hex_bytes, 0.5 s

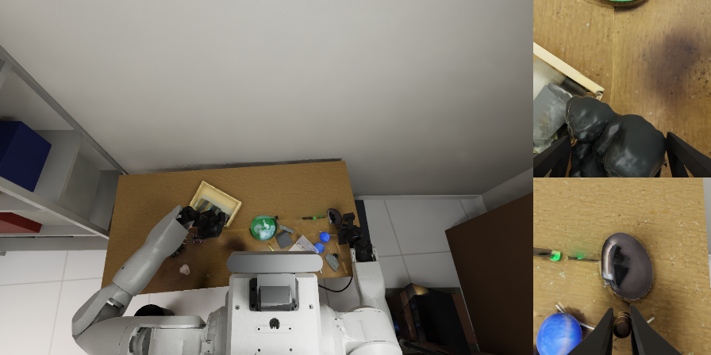R 353 1227 339, -13 74 66, 98 0 19, 13. L -215 1235 334, 45 89 0, 12 -6 -99, 75. Camera 1315, 1 90 43, 100 -1 0

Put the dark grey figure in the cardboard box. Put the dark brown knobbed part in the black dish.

8D886E98F7FE8027FEEFD75748E7717A27C37C9413
